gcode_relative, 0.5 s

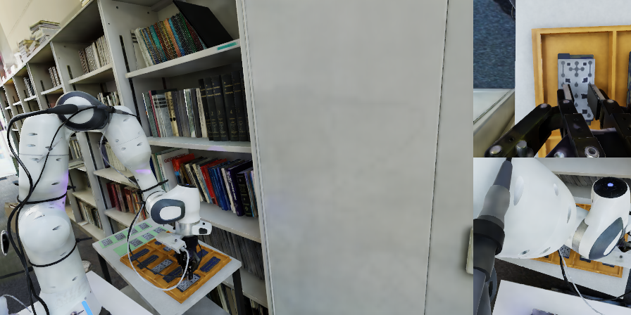R 301 -193 9, -22 3 -98, 16 99 -1, 24. Camera -245 -837 643, 81 53 -25, 52 -84 -12

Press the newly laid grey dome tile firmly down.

G91 G1 X-4.4 Y1.4 Z-9.6 A-0.1 B-0.2 C0.2 S23.4
